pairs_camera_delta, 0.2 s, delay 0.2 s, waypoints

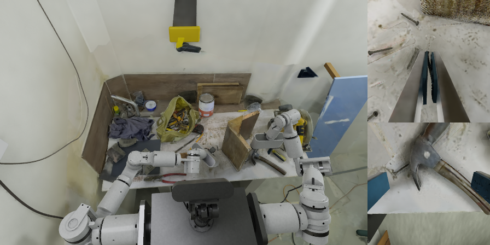R 456 179 1214, 1 58 81, 100 -5 2, 94. L 178 207 1255, 42 20 89, 64 62 -45, 3. Camera 1203, -2 -56 -83

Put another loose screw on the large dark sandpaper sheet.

L: position x=-23 y=-14 z=-14 rotation rx=-2.6 ry=-4.2 rz=-1.6 grip=-3
